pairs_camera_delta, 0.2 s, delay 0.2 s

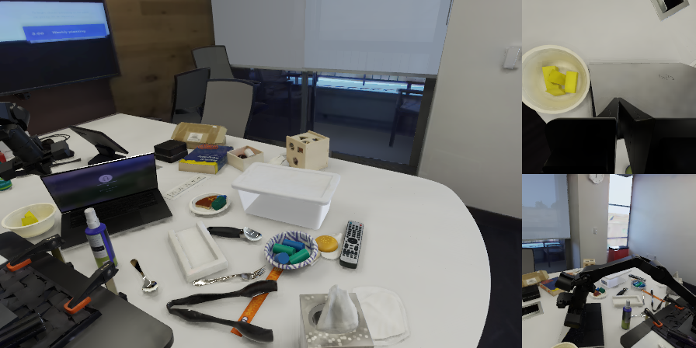R -666 6 997, 11 65 75, 87 -42 24, 0. Camera 620, -4 -90 -44

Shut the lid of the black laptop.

position x=+6 y=+6 z=-2 rotation rx=-2.2 ry=-0.4 rz=-0.3
